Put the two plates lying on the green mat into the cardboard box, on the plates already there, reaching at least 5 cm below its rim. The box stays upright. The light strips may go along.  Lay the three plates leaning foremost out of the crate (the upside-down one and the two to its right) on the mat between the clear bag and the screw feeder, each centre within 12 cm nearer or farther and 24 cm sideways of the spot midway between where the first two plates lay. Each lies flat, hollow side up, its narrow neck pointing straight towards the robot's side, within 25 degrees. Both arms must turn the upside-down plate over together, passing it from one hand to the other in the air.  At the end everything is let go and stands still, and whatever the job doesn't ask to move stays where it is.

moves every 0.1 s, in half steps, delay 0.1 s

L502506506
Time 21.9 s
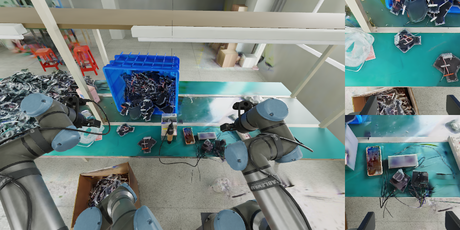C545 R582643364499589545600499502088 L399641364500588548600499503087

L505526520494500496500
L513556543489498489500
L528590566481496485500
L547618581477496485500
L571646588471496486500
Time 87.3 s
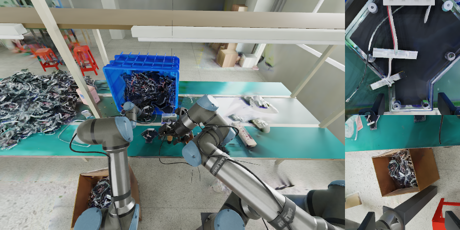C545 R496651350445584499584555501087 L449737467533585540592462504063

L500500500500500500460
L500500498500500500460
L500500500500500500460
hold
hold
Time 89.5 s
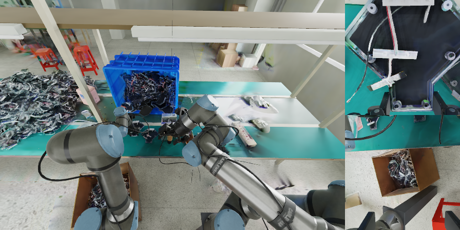C545 R496651350445584499584555501087 L425734412508599511600491503055

L476508408485506511490
L491500477
hold
hold
hold
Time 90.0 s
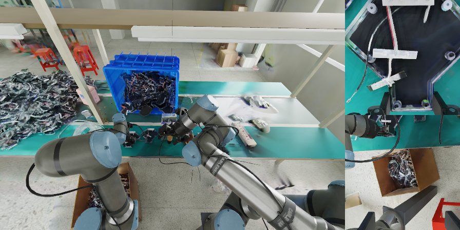C545 R496651350445584499584555501087 L420736394500600500600500500055

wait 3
L502512502
L502524502
L502530500
L502520498
L502514498
L502508500
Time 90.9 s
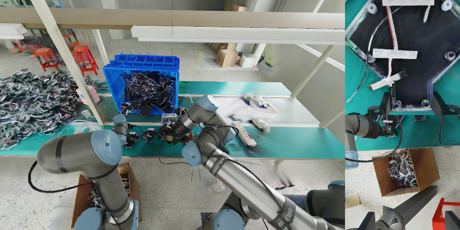C545 R496651350445584499584555501087 L420740395500600501600500500055

L502508500
L502504500498502500517
L502504500498502500517
L500502500500502500517
L500502500500500502511
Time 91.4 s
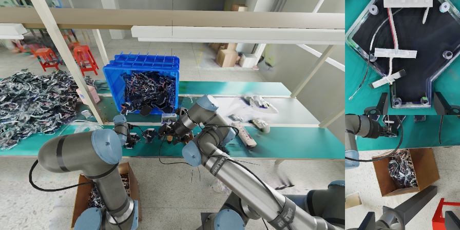C545 R496651350445584499584555501087 L420740395500600500600500499067

L500456498
L500408500
L501380510500500500515
L503388520500500500515
L505394524500500500513
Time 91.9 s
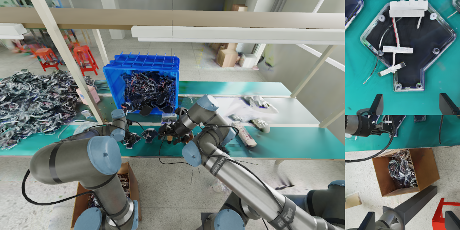C545 R496651350445584499584555501087 L420728395500600500600500499073

L505392524
L505392524
L504392526
L504392526
L504392526
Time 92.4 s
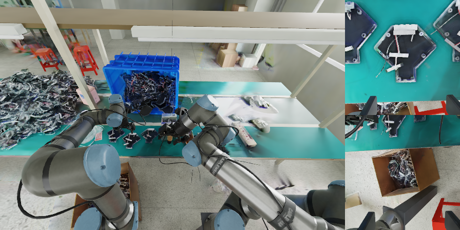C545 R496651350445584499584555501087 L421702401500600499600500499087

L505392524
L505392524
L503430514
L502470506
hold
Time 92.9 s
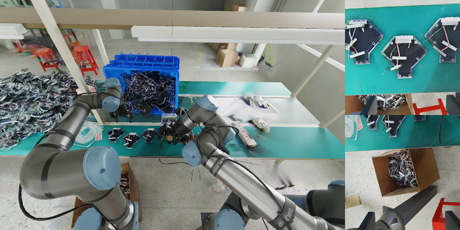C545 R496651350445584499584555501087 L422681406500600500600500499087

hold
hold
hold
hold
hold
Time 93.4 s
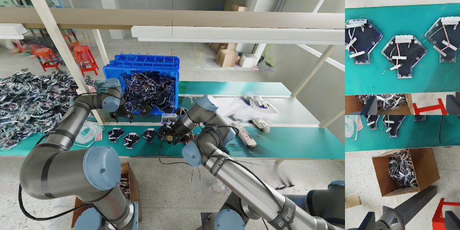C545 R496651350445584499584555501087 L422681406500600500600500499087

hold
hold
hold
hold
hold
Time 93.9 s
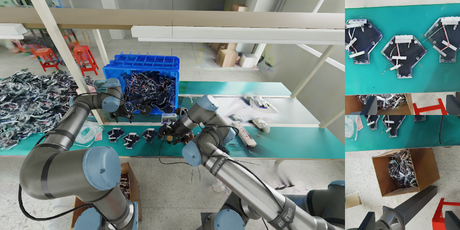C545 R496651350445584499584555501087 L422681406500600500600500499087

hold
hold
hold
hold
hold
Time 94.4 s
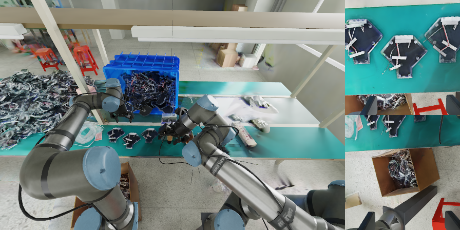C545 R496651350445584499584555501087 L422681406500600500600500499087

done
